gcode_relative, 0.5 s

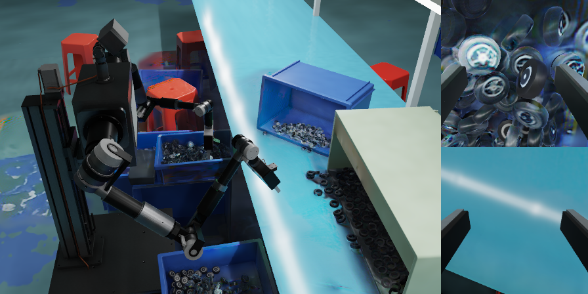R 588 -213 96, 50 19 -85, 36 -93 0, 57. L 412 399 -171, -1 1 -100, -14 -99 -1, 54. Camera 212 -1491 1172, 11 82 -56, 99 -14 0

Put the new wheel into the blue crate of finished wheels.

T1 G91 G1 X0.0 Y0.0 Z0.0 A0.0 B0.0 C0.0 S55.3
T2 G91 G1 X-1.9 Y-1.6 Z71.4 A-0.1 B-0.1 C0.2 S53.8
